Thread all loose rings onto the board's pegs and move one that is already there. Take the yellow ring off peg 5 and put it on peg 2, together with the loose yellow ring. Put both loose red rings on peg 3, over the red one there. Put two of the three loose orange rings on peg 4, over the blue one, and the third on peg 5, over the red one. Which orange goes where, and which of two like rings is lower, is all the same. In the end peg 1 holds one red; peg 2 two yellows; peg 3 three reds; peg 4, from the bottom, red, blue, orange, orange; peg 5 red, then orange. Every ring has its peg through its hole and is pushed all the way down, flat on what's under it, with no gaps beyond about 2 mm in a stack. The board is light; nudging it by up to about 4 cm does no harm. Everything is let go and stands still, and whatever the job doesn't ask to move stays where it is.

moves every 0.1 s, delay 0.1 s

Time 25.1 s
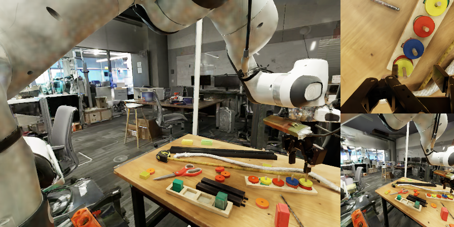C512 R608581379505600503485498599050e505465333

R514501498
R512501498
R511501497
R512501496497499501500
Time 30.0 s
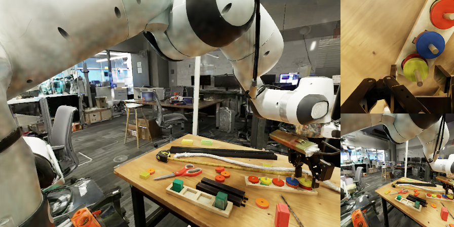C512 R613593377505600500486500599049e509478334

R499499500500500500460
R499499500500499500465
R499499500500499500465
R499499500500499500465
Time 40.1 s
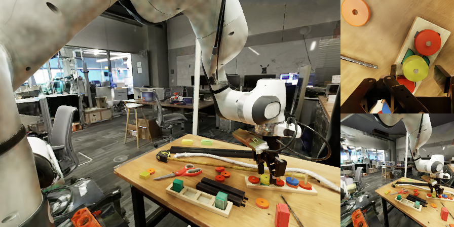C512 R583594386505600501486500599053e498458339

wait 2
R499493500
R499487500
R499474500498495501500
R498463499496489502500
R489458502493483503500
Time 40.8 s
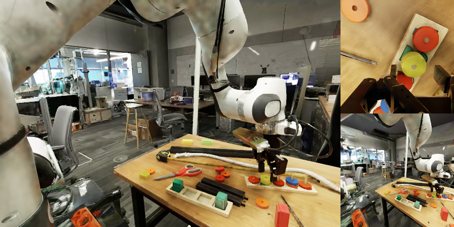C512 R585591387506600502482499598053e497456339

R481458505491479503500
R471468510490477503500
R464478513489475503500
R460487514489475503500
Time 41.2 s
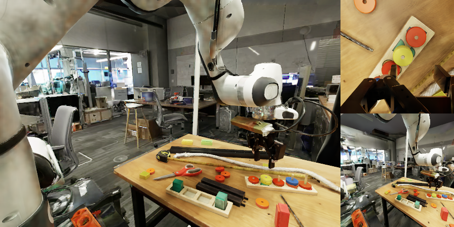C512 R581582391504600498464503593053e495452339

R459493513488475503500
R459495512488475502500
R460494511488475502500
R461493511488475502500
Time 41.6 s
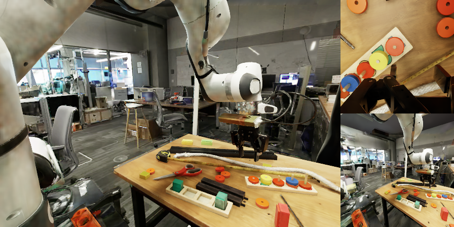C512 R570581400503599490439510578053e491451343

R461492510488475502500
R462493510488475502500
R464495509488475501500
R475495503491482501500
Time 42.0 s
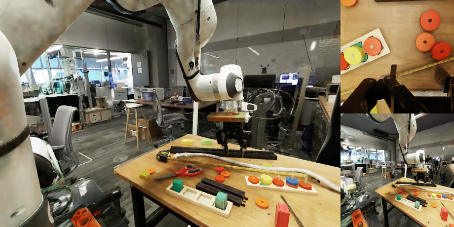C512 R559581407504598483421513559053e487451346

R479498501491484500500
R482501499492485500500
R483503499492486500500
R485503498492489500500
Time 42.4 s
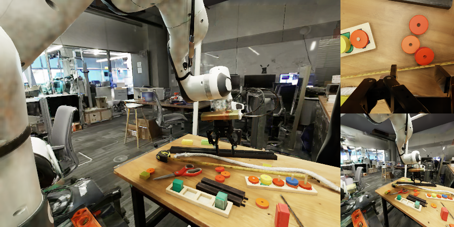C512 R554582410505598480413514547053e485451348

R488505497493490500500
R492506496493491499500
R494506496493492499500
R495506496494493499500
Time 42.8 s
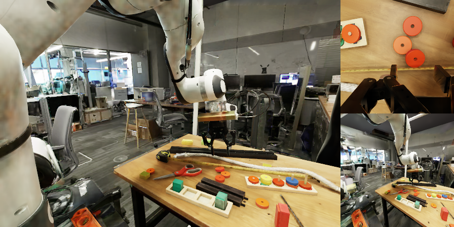C512 R550584412506597477408515537053e484452350

R495505497494493499500
R496505498494493499500
R498504498494494498500
R499502498495496498500
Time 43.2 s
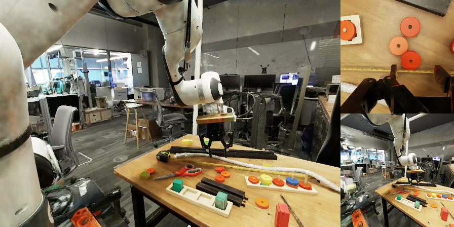C512 R548586413507597476406515531053e484453351

R501500497495497498500
R503498496496498498500
R503497496496499498500
R503497496496499498500
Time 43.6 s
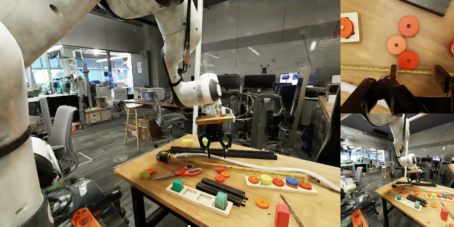C512 R547587413507597475406515529053e484454352

R503497495496499498500
R503498496497500498500
R502499498
R501500498
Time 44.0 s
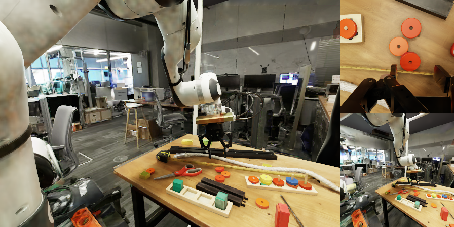C512 R548586412508596473405516528053e484454352

hold
hold
hold
hold
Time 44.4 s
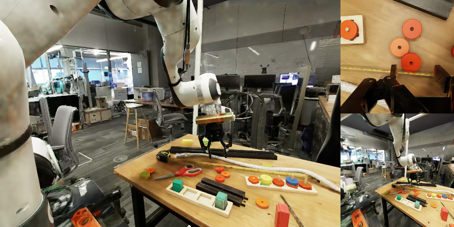C512 R548586412509596472406517528053e483454352

hold
hold
R501506500500499500492
R502513499500499500492
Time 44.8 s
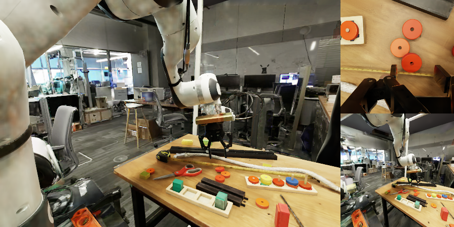C512 R548586412509596472406517529052e484454352

R502519498501499500493
R503521499
R504520500
R504516502
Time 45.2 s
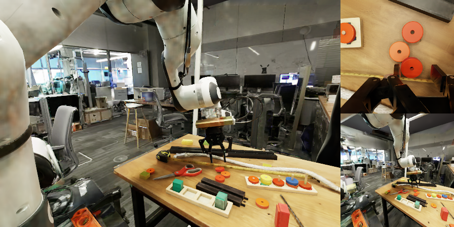C512 R548591410509595471406517528045e484456353

R504510503
R504506504
R503503505
R503502505
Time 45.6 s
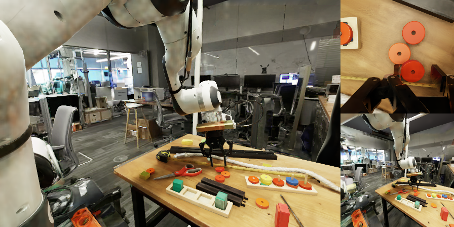C512 R548593410509595471406517528045e485458354

R503505504
R503508503
R503509501
R503510500
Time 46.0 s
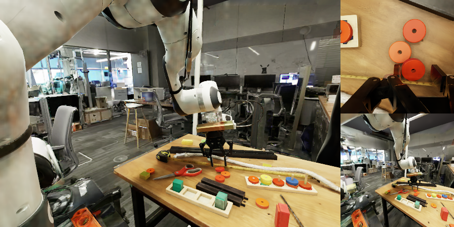C512 R549595410509595471406517528045e485458354

R503510500
R503509500
R502506501
R502504502
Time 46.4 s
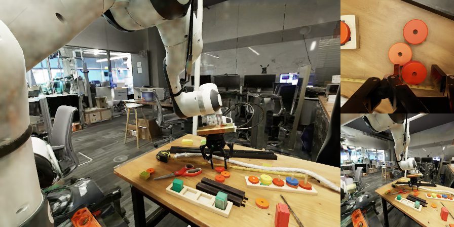C512 R549597409509595471406517528045e486459354

R502502502
R502501503
R502501502
R502502502
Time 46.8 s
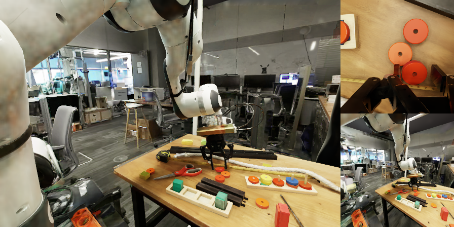C512 R549597409510595472406518528045e486459354

R501502500
hold
hold
hold
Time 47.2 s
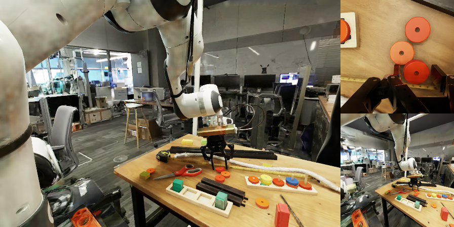C512 R550598409510596473406518528045e486460354

R498499501
R498499501
R498499501
hold
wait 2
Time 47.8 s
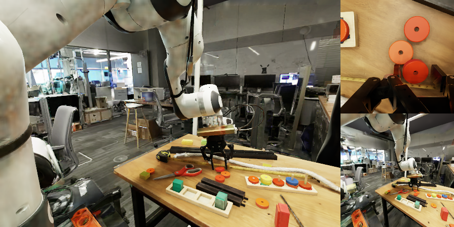C512 R549598410510596473406517528045e486460354

hold
hold
R500499499499500500460
R500499499499500500460
R500499499499500500460
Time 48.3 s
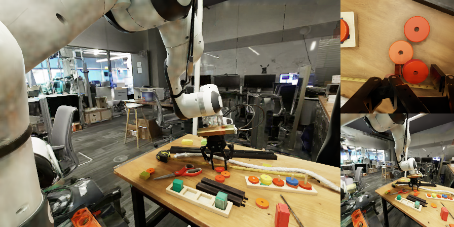C512 R549598410510596473406517528036e486460354

R500499499500500500465
R500499499500500500465
R500499499500500500465
hold
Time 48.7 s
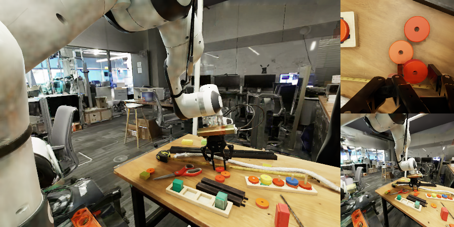C512 R549598410510596473406517528036e486459354

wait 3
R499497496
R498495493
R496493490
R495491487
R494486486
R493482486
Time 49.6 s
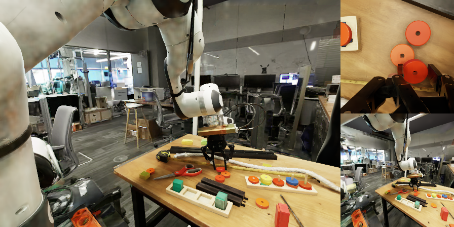C512 R549596408509596473406517528036e486458353

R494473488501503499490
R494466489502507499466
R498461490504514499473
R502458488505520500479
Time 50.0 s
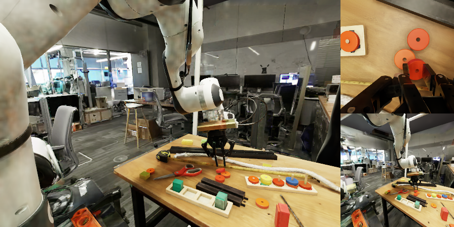C512 R550588406510596474407519533015e484452350

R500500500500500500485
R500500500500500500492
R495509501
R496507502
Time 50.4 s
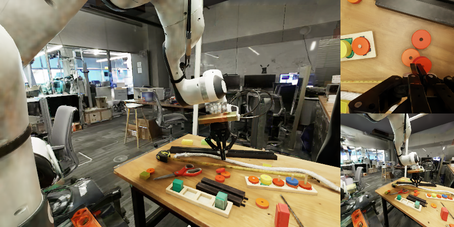C512 R551584405509596475409519538000e484449348

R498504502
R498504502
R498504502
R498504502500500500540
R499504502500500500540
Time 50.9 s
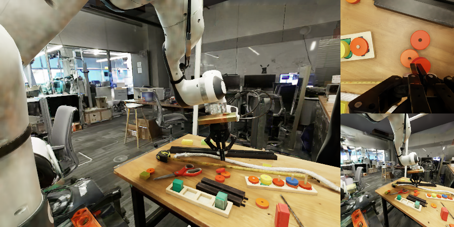C512 R551584405509596475409519538003e484449348

R499504502500500500540
R500503501500500500535
R501502501501500500527
R502501502501501500518
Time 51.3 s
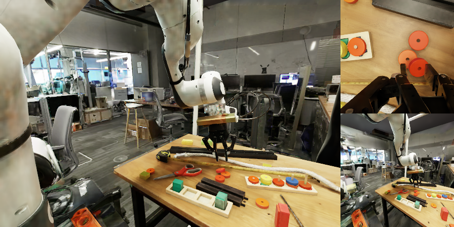C512 R550585405509596474409519537036e483450349

R502500501501501500510
hold
hold
hold
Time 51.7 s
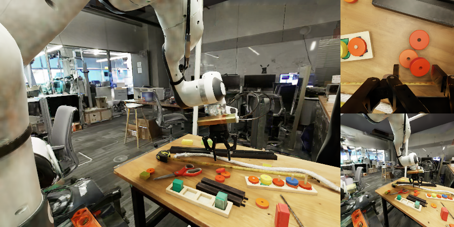C512 R550585406509596475410519538046e483450350

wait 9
R495501505496490498500e493501507
R487503515490473493500e480502518
R483503520488465491500e473503523
R485503517490472492500e477502519
R491502508494483495500
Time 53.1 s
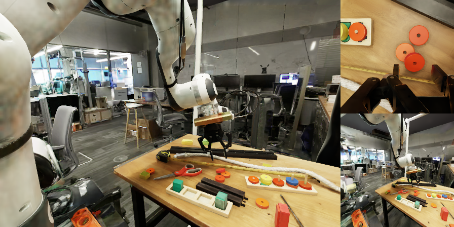C512 R546586411521593471404526513046e479451353

R501500498497492497500
R508499492499496499500
R508498492499497499500
R504499494
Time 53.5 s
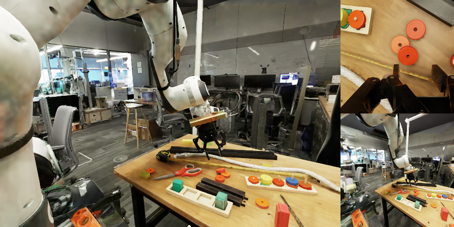C512 R546586412525592470404528508046e476451356

R501500496
R498500497
R498499499
R498498499
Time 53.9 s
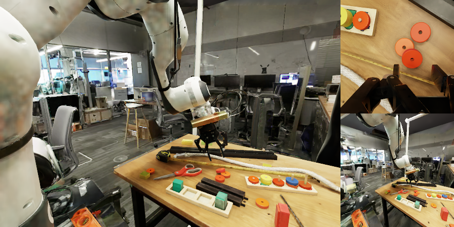C512 R547587411526592469404529505046e476451356

R498497500
R498497500
R498497500
R498498500
hold
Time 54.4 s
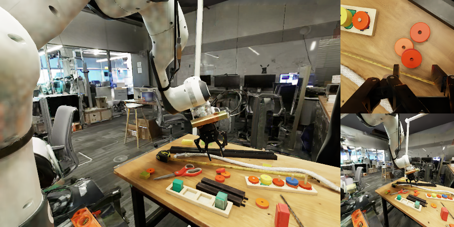C512 R546586411526592470404529505046e476451355

hold
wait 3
R503506498499503501500
R505512496498505501500
R506518495497506501500
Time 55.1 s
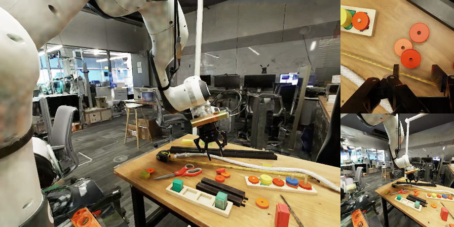C512 R547586410525592470404528506046e477451355

R506523495497506501500
R506524498497505501500
R506520501498505501500
R506518502499504501500
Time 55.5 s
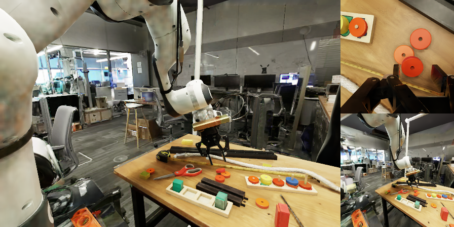C512 R548591408524591467404528507046e478453356

R505515503499504501500
R505515503499504500500
R504515503499503500500
R504516503500503500500
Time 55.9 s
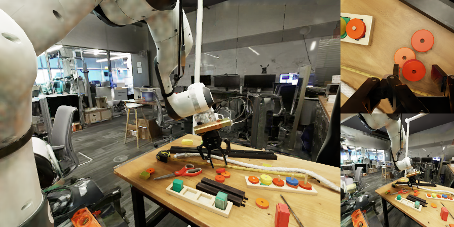C512 R548593407523591466404527508046e480455356

R505515503
R505512504
R506510505
R505509507
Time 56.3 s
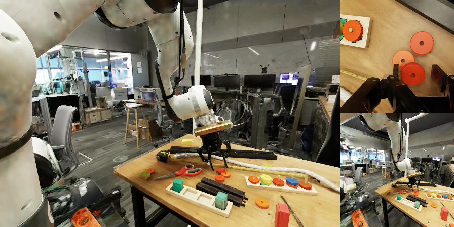C512 R548595406523591466404527508046e480456357

R505508507
R505508507
R504508507
R504508506
R503506504
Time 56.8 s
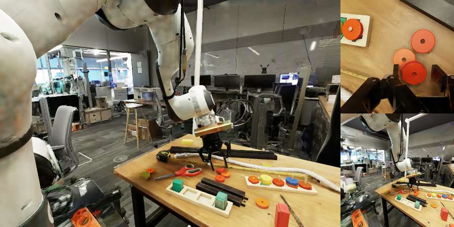C512 R549596407522591466404527510046e480457357

R502503502
R501501501
hold
R499498500
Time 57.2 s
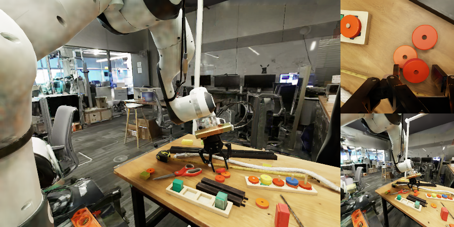C512 R550597407522592466404527511046e481459358

R499498500
R499498499
R499498499
R499498499
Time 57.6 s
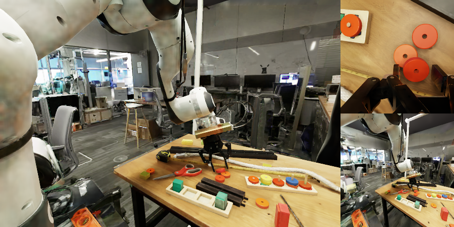C512 R550597408523591466404527510046e481459358

R499498499
R499499498
R499499498
R499499499499500500460
R499499499499500500460
R499499499499500500460
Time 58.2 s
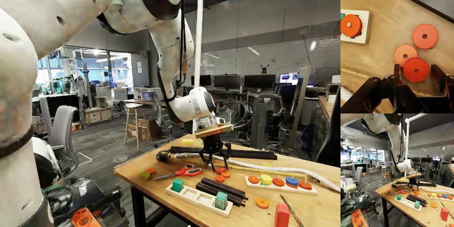C512 R550597408523591466404528510040e481459358

R499499498499500500465
R499499498499500500465
R499499498499500500465
R499499498
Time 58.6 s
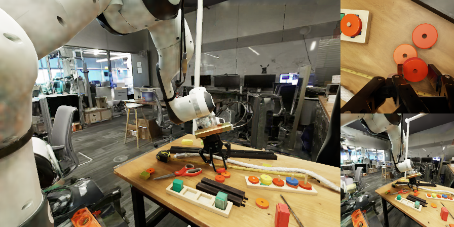C512 R550597408523591466404528510036e480459358

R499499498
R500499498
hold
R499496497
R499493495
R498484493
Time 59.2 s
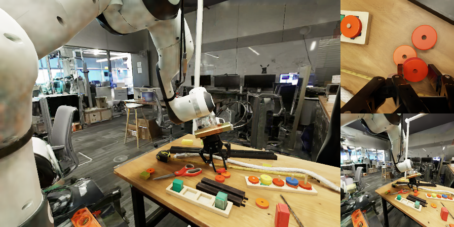C512 R549597407523591465404528510036e480458358

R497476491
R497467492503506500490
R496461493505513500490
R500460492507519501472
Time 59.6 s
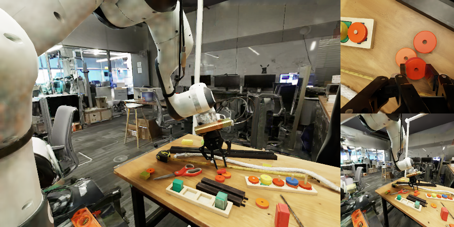C512 R550590406522591466405528515023e479454356

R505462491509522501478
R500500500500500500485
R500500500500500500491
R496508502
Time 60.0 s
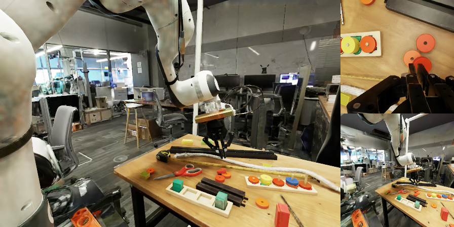C512 R550582405518593467408528527001e478449353

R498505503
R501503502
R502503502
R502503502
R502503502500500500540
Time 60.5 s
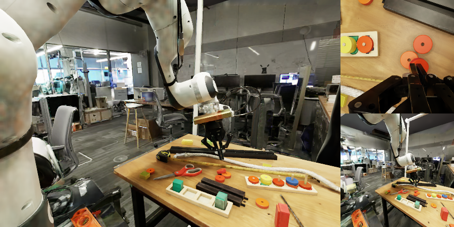C512 R549583405518592467408528527001e478449353

R502503502500500500540
R502502502500500500540
R502501502500500500536
R503500502500500500528
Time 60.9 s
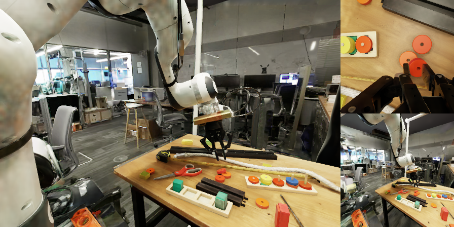C512 R549584405518593467408528527028e478450353

R502500501500500500519
R501500500500500500511
hold
hold
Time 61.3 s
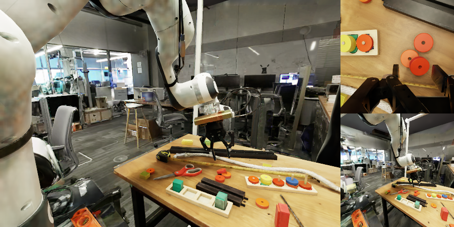C512 R550584405518593467408528527048e479450353

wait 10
R499501503498491500500e498500501
R496504510494474500500e495501505
R491508519490457501500e492502508
R489510521490456501500e491503509
